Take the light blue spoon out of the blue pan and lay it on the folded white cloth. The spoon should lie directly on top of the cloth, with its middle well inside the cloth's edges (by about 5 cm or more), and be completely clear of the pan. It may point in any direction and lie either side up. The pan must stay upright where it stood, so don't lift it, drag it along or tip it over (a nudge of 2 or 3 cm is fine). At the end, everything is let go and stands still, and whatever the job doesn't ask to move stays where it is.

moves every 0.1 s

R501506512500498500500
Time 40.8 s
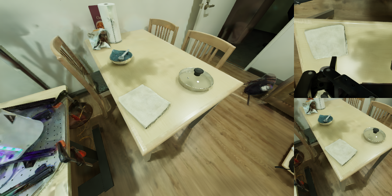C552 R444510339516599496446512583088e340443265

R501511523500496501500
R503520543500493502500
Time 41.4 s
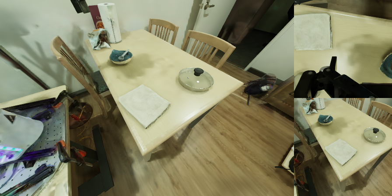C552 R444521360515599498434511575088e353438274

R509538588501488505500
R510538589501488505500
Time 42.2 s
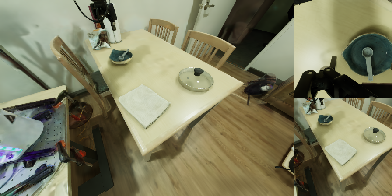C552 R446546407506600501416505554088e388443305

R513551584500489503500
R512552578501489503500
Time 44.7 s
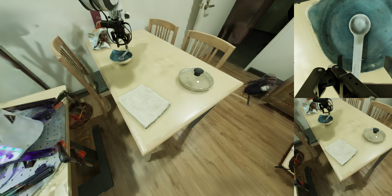C552 R451584439499600500407499536069e411475334

R499544497502504499492
R498534499502504499486
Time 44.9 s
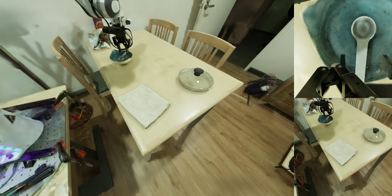C552 R451590438499600500407499536062e412477335

R498525500502503499492
R498515501502503499486
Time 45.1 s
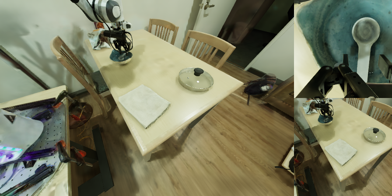C552 R451595438499600500407499536054e412479336

R498509501502503499492
R499504501502504499494
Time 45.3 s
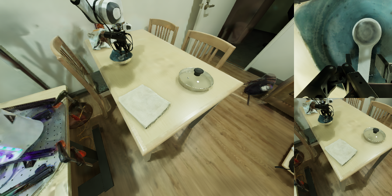C552 R451597438499600500407499536045e412480336

R499502502502504499500
R499501502502503499500
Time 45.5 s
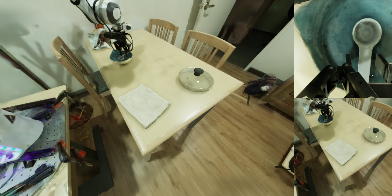C552 R451597438499600500407499536045e412480336

R498501502502503499500
R499501502502503499460
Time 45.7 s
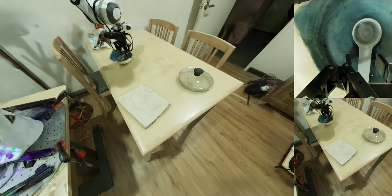C552 R451597438499600500407499536045e412480336

R499501502502503499460
R499501501502503499460
